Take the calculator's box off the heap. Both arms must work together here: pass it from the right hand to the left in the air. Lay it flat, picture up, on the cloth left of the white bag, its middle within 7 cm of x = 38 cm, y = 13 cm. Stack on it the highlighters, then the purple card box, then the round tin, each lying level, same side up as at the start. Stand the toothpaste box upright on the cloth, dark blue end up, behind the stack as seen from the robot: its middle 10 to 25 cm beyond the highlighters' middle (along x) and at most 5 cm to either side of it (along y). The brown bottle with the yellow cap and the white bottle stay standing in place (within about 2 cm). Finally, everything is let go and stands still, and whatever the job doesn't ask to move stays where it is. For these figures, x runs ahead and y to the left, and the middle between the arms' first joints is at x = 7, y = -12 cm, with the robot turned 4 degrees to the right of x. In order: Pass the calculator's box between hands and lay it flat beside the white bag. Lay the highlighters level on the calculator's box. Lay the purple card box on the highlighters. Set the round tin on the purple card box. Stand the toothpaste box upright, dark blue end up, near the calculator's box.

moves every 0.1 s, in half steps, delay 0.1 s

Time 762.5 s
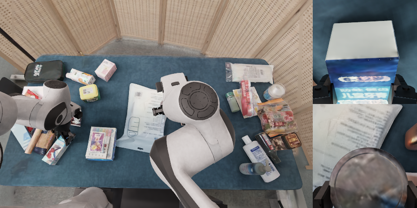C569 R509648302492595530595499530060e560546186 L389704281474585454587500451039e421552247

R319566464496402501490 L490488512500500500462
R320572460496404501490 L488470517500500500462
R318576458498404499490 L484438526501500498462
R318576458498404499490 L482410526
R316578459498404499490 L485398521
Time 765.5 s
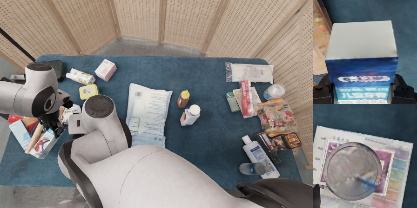C569 R441676285469595497486499599085e529551221 L386687287475585453588499452038e423548236

R703428532
R705436528
R675446515
R646454507
R600466493
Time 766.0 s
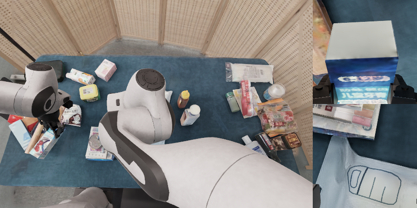C569 R476663298470595498488499599085e547546212 L386687287475585453588499452038e423548236

R566478482
R537490476
R523496473497496497500
R516500476497496497500
R515500477497496497500
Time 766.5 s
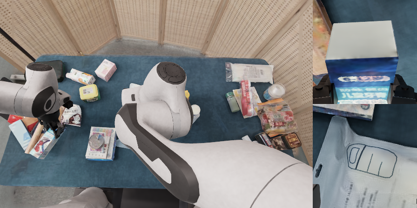C569 R482661298470595498487498599085e552545208 L386687287475585453588499452038e423548236

R515498477
R515498477
R514496481
R510496486
R505496491
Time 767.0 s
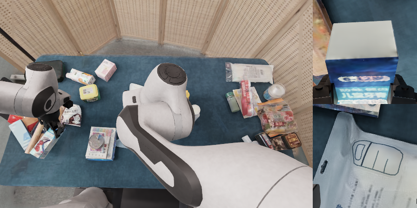C569 R483661296471596496485499599085e552545208 L386687288475585453588499452038e423548236

R501498496
hold
R496502501
R497502503
R497502503
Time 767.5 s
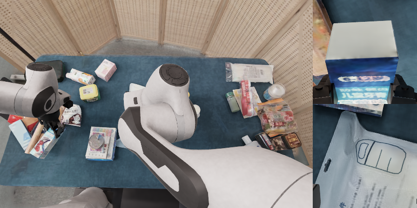C569 R484660295471596496485500599085e554545206 L386687288475585453588499452038e423548236

R499502504
R499502504
R499502504
R499502504
R499502504
R499502504
R499502504
